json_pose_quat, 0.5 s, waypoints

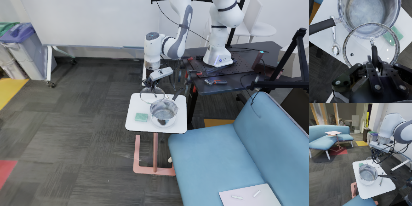R 522 234 181, 1 0 -100, 92 38 1, 13. Camera 662 1035 873, -13 -69 -71, -98 19 0
{"arm": {"position": [0.522, 0.234, 0.181], "rotation": [0.005, 0.555, 0.832, 0.004], "gripper": 0.013}}

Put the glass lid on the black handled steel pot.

{"arm": {"position": [0.491, 0.292, 0.189], "rotation": [0.001, 0.566, 0.824, -0.002], "gripper": 0.000}}
